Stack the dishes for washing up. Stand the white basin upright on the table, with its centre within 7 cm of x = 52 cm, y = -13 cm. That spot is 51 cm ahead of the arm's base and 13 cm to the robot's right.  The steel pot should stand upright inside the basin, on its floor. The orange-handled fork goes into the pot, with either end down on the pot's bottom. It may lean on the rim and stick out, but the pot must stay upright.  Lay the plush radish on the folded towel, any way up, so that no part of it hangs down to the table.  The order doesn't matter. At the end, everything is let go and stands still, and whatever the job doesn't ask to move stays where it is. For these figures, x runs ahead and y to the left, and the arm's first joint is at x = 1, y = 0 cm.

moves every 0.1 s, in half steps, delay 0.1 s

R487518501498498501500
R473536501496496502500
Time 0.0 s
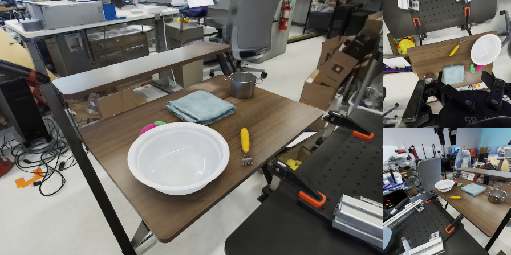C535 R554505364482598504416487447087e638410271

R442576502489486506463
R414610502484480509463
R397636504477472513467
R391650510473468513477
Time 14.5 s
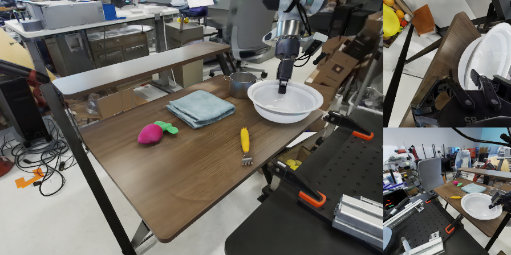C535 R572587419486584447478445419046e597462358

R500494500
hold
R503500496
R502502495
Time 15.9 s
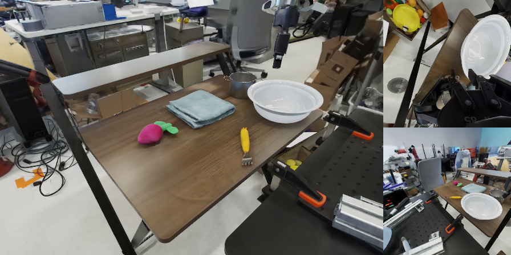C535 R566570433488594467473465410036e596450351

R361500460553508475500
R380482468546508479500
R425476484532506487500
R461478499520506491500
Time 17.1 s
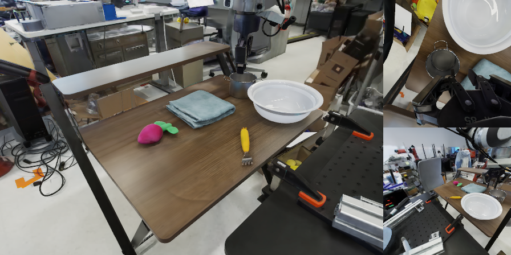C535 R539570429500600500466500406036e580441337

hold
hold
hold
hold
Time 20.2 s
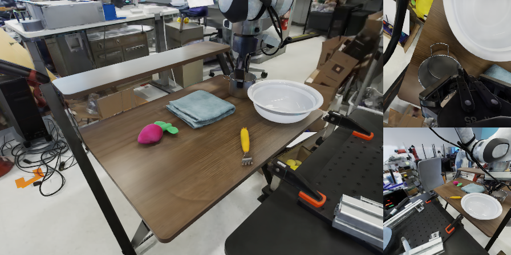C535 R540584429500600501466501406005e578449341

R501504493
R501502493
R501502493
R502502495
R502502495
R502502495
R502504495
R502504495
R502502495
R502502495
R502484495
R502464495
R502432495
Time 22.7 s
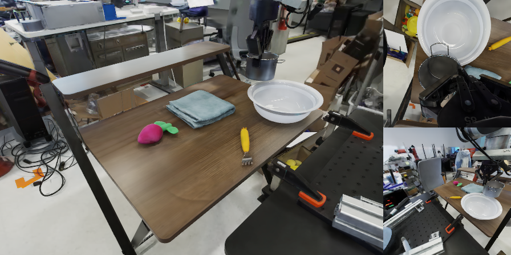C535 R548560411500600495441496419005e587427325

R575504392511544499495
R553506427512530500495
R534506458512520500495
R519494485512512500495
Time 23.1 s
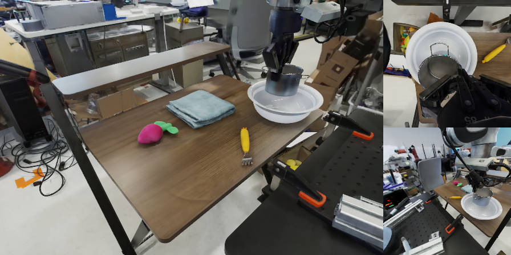C535 R557565395501600495426498432005e592421319

R511486499510508501495
R506478506510506501495
R505476509511506503495
R505476509511504503495
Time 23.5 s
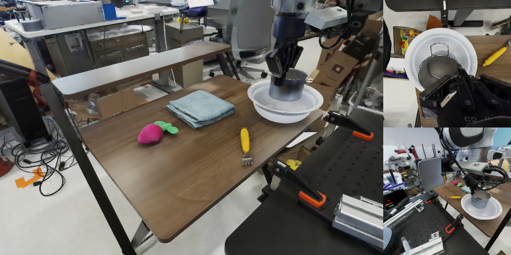C535 R558566393501600496425498434005e592420318

R504476507510504501495
R505478504507504501495
R504482500
R504488498
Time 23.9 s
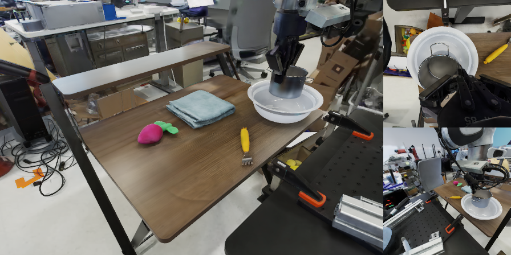C535 R558564394500600499424500436005e593419317

R504496498
hold
R501504502
R500504504
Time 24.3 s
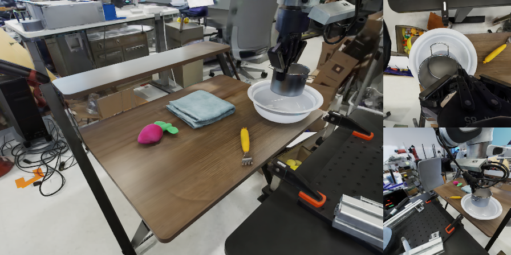C535 R559563394500600500423500436005e595418316

R498504505
R498504505
R498504505
R498504505
R498504505
R498504505
R498504505
R498504505
R497502504
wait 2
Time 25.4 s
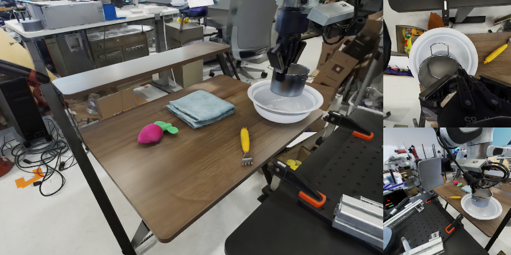C535 R559563394501600500423501436005e594419316

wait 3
R499516498
R497534499
R497558499
R494572501
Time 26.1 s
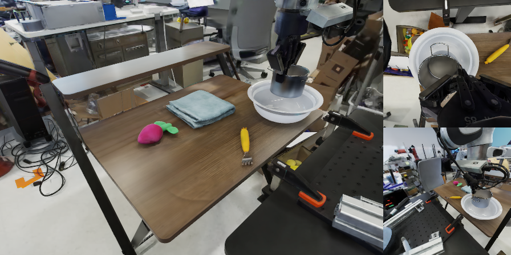C535 R559565394501600500423501436005e593420317

R494568501
R496560505
R494550506
R494540506
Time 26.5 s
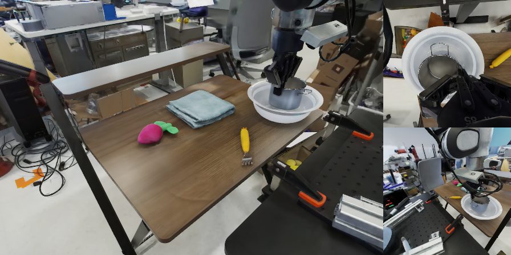C535 R559574394503600500423502436005e588424321

R494534506498498505495
R495528503498498505495
R495522503498498505495
R495520503500498504495
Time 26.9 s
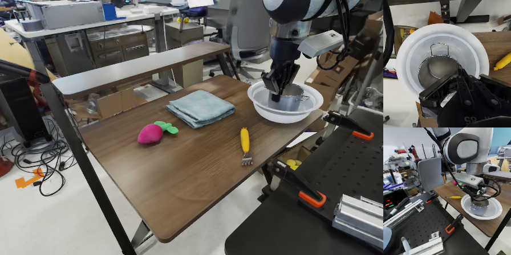C535 R559579394503600500423502436005e586427324

R494520501500498504495
R494522501500498504495
R496520500498498505495
R496514500498498505495
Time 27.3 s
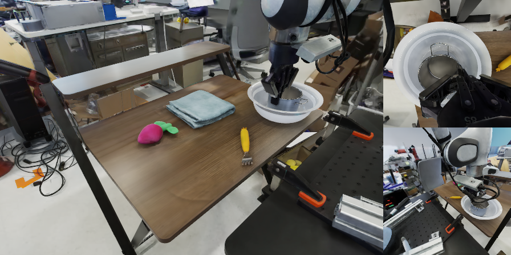C535 R559582394503600500423502436005e585428325

R496508502498498505495
R496504502
R496502500
R496502500
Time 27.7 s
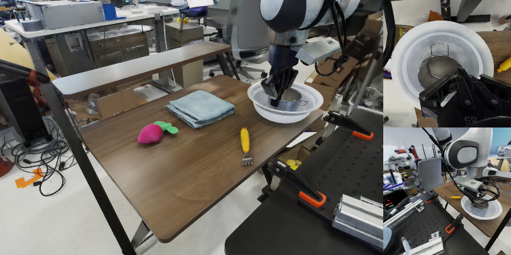C535 R559583394502600500423502436005e584429326

hold
hold
hold
hold
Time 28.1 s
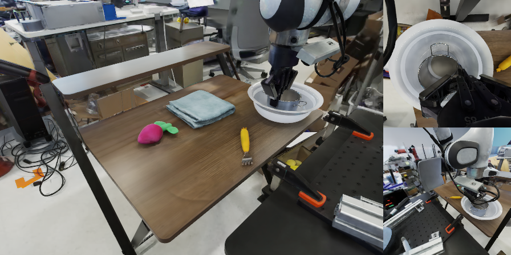C535 R558583395500600500424500436005e585429326

hold
hold
R499500498500500500523
R499500498500500500523
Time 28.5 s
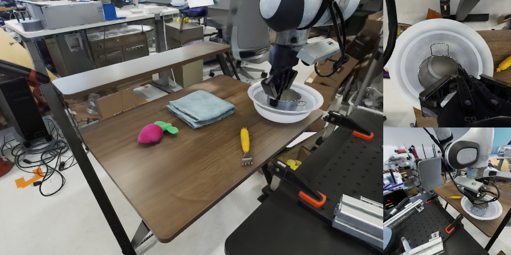C535 R558583395500600500424500435006e585429327

R499500498500500500521
R502500499500500500512
hold
hold
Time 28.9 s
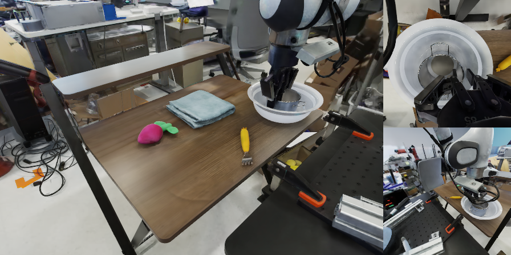C535 R558583394500600500424500435028e585429326

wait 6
R501478497
R501454497
R501416497
R503380496
R494380485499504498500
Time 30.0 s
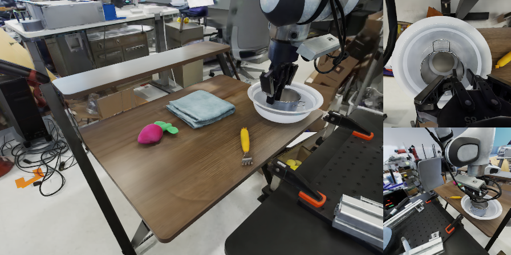C535 R557581396499600501424500435028e586428326

R486392475496508497500
R446430457496524497540
R408462446497536495540
R373492440497550495540
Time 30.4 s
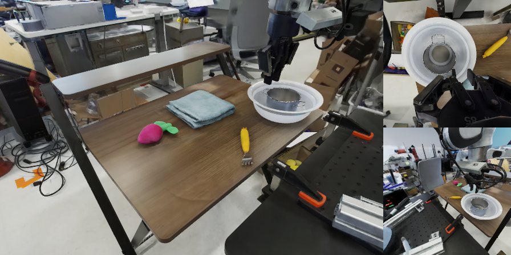C535 R552565396497600501421498439036e591421318

R352510443496560493536
R343520452498572492526
R341530460498580492518
R336536465496586493508
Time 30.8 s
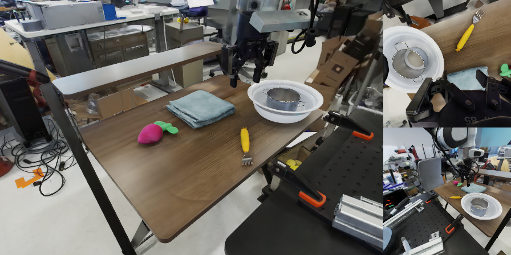C535 R533564387497600501409498459068e586422314

R335538466496588493500
R334538468496588493500
R334538468498586492500
R335536470499582494500
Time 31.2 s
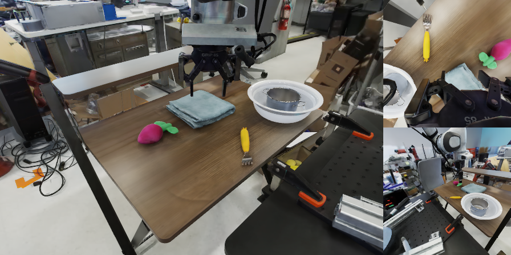C535 R506569378497600500400497505076e571431311

R336534472501576493500
R352530477501564493500
R366526481500552491500
R401520491500536491500
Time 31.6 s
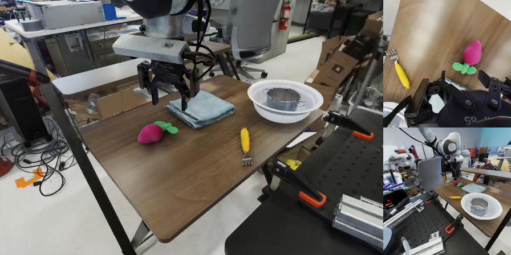C535 R482573372497600499408497539076e560442308

R428516499502526492500
R461510503502516492500
R481504503501512493500
R494500501501508493500
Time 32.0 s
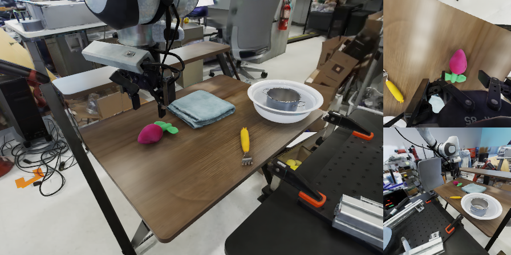C535 R472575371497600500412498548076e554450308

R498498501501506493500
R502496499501506493500
R501498497501506493500
R501498497502504495500
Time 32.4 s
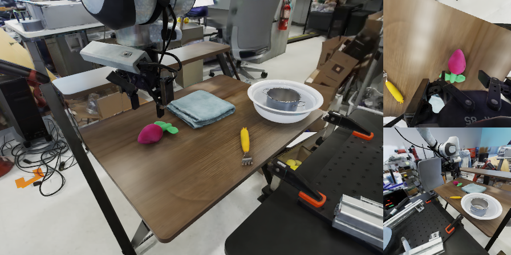C535 R471575371498600500413499550076e554451308

hold
hold
hold
R504500503
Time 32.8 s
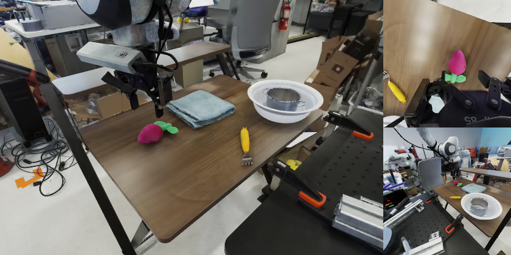C535 R471575371500600500414500551076e553452307

R502500504
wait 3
R501514502500496500500
R499530503500492500500
R497550504500488500500
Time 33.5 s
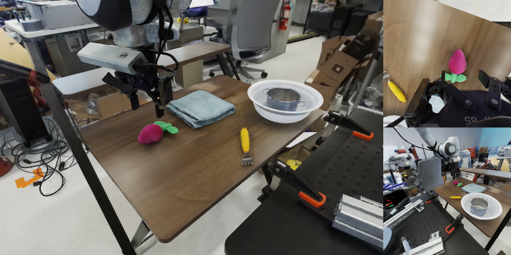C535 R471576371500600500414500551076e553452307

R496562505500486500500
R491560505499486503500
R489554506500488504500
R488544507500492504500
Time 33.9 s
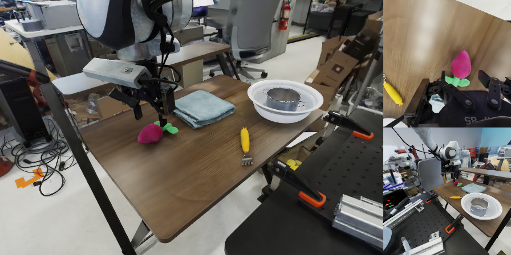C535 R472583371503600500412502548076e551456307

R487536505499494507500
R487530505499494507500
R486526503499494507500
R488520502499494507500
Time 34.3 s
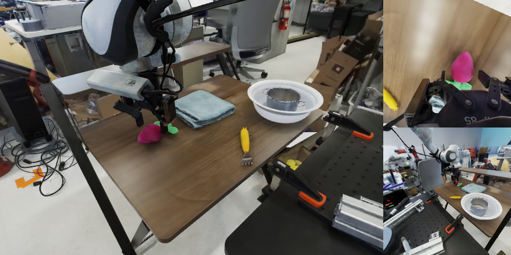C535 R472588371503600500412503547076e550460308

R488520502499496507500
R488522502498496505500
R488522502498496505500
R488516502498496505500
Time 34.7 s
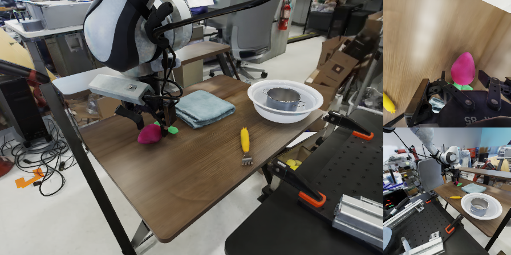C535 R472591371503600501412503547076e549461309

R487512501499496507500
R487506501498496508500
R488504500498496508500
R488504500498496508460
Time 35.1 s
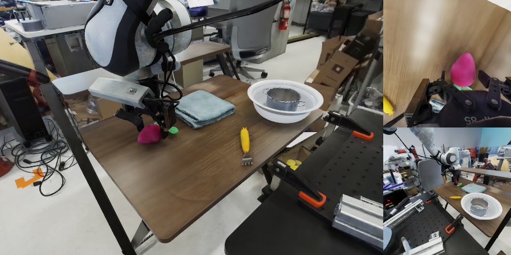C535 R472592371503600501411503546076e549463309

R489504501498496505460
R493502499498498505460
R495502498497498504460
R496500497499500503460
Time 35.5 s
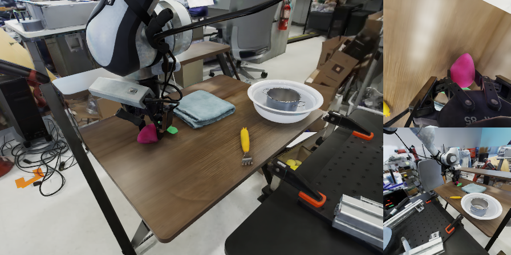C535 R471593372501600500411501545049e549463310

R498500496498500501460
R499498498500500500460
R501498497500500500460
hold
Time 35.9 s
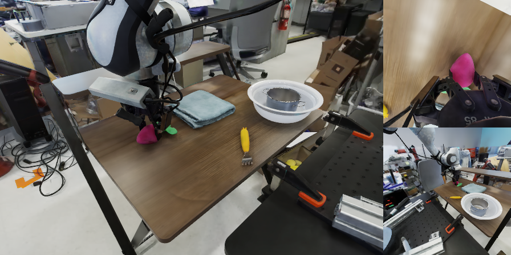C535 R471593371500600500411500545045e549463310

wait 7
R502478499
R502458499
R504432503
R510414501
R538418523
R563426543499500494490
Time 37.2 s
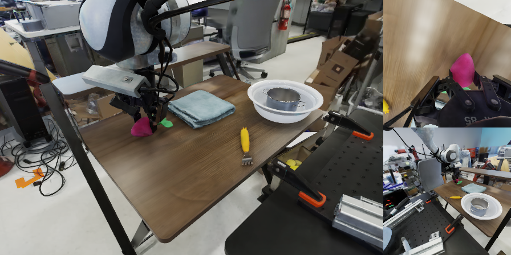C535 R468585372498600501411498545045e551459310

R592446570499500494490
R608462589498500492490
R616476598498500492490
R615484601497498495490
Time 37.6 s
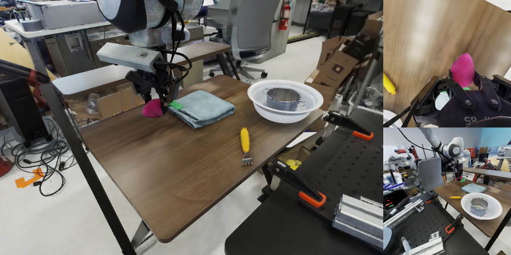C535 R477578383498600501411498546045e555453313

R612492598497498495490
R606498597
R596508586
R585518579
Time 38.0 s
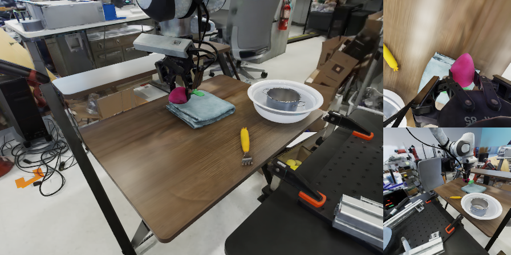C535 R492577399499600500411499546045e559452320

R559530552
R534544529
R512548509
R499550503
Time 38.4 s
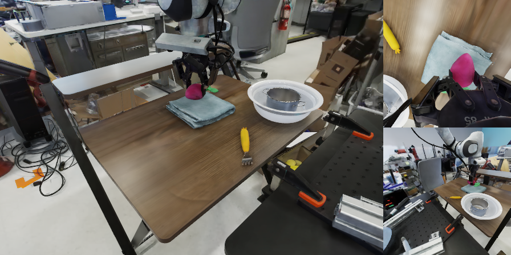C535 R502580407500600500411500546045e561453325

R495536503
R493522508
R495512512
R493506513
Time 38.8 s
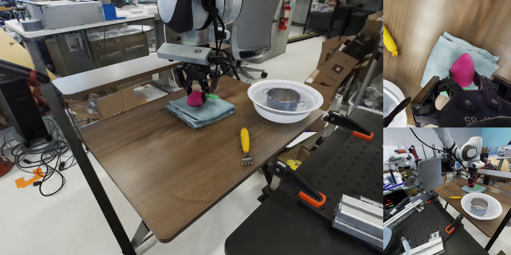C535 R502585406501600499411501545045e560455326

R493506513
R495506512
R497506511
R498506508
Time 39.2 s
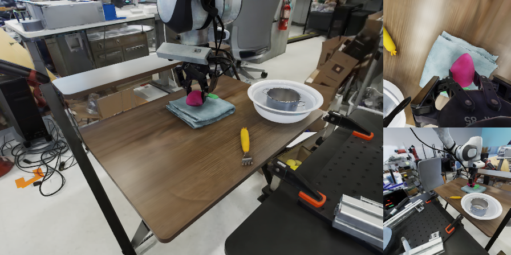C535 R502585407500600500411500545045e560455326

R498504505
hold
hold
hold
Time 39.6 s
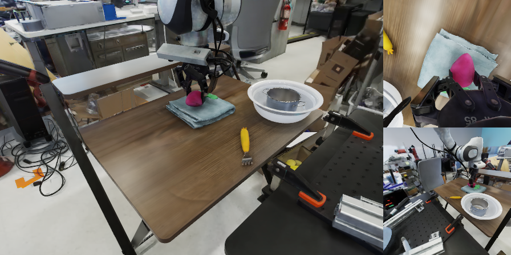C535 R501586408500600500411500545045e560456327

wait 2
R503498496
R503498496
R503498496
R503498496
R503498496
R503498496
R503498496
R503498496
R503498496
R503498496
hold
R502498499500500500523
R502498499502500499523
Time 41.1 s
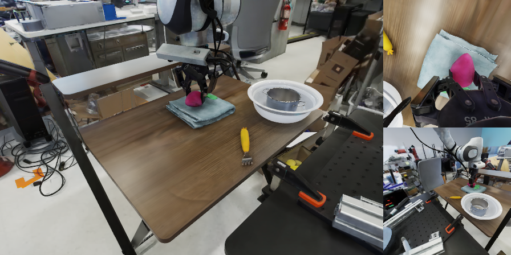C535 R501586408500600500411500545045e560457327

R502498499502500499523
R503498501502500499516
R504498500502500499507
R505498502
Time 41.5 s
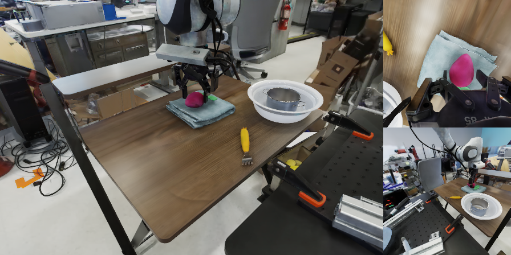C535 R501586408500600500411500545068e560457327

R505498502
R504498503
R504498503
hold
hold
